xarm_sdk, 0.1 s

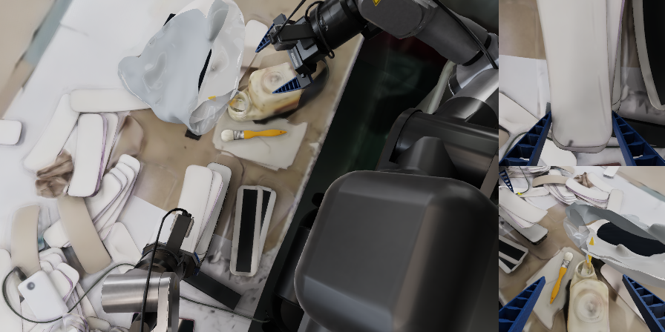R 305 -364 263, 53 45 -72, 70 -71 8, 101. L 349 96 99, 7 -25 -97, -99 -9 -5, 73. Camera 199 1 1037, 8 -18 -98, -92 -39 0
right.set_servo_cartesian([304.7, -364.3, 262.9, 173.7, -43.8, 48.9])
right.set_gripper_position(850)
left.set_servo_cartesian([348.9, 96.5, 99.4, -176.9, -14.6, -85.7])
left.set_gripper_position(617)

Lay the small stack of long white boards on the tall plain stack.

right.set_servo_cartesian([298.5, -354.2, 262.7, 173.3, -41.4, 53.7])
left.set_servo_cartesian([336.8, 93.5, 92.4, -176.9, -14.5, -85.7])
left.set_gripper_position(275)
